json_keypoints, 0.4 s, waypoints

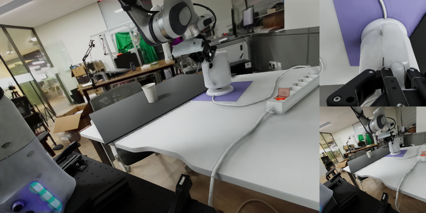R 716 -134 165, 45 -6 -89, 15 99 1, 18. Camera 1 -415 307, 70 63 -34, 56 -78 -29
{"arm": {"points": [662.8, -127.5, 272.2, 713.5, -153.2, 164.9, 719.2, -115.2, 165.3]}}

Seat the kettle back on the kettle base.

{"arm": {"points": [665.3, -127.6, 264.5, 717.3, -144.4, 157.2, 720.3, -124.3, 157.4]}}
